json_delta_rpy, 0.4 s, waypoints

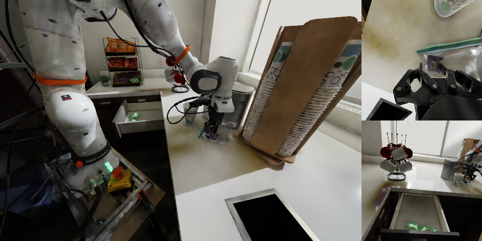R 400 -364 24, -2 1 -100, 99 -12 -2, 61. Camera -71 -508 412, 68 49 -55, 59 -81 1

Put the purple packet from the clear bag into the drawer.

{"arm": {"position": {"x": -0.4, "y": -2.8, "z": -12.0}, "rotation": {"roll": -1.6, "pitch": -0.7, "yaw": -0.3}, "grip": 0.67}}
